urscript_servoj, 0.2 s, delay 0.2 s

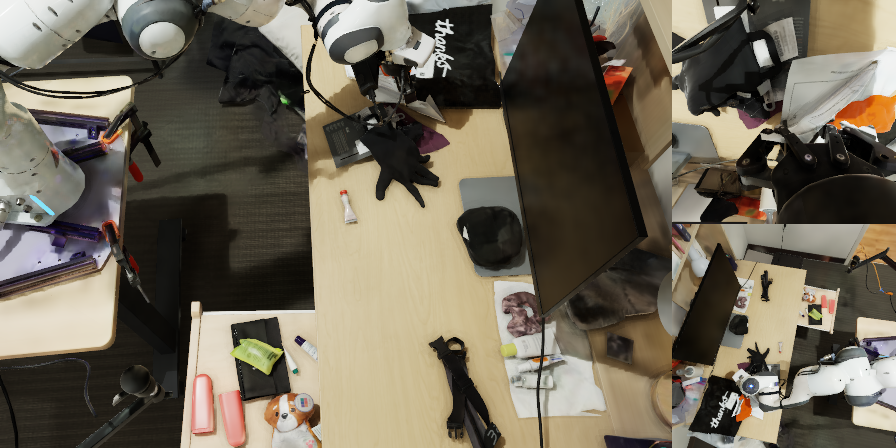R joints 17 64 -4 -66 2 147 6, 798 205 67, 27 4 -96, -16 99 0, 53. Camera 524 -660 1140, 6 44 -90, 99 -10 1
servoj([0.3007, 1.1198, -0.0657, -1.1579, 0.0404, 2.5720, 0.1084])
rq_move(101)

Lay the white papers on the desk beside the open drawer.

servoj([0.3036, 1.1145, -0.0668, -1.1655, 0.0407, 2.5747, 0.1094])
rq_move(218)
